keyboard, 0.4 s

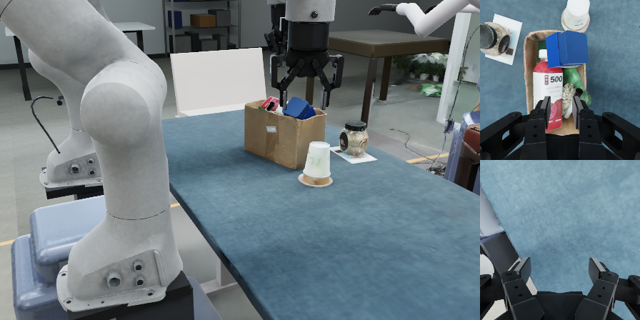R 126 224 830, 0 100 0, 100 0 2, 68. L 133 217 1283, 7 99 -8, -79 0 -61, 27. Camera 518, 0 38 92, 100 -1 0

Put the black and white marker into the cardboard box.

L> f2 x1
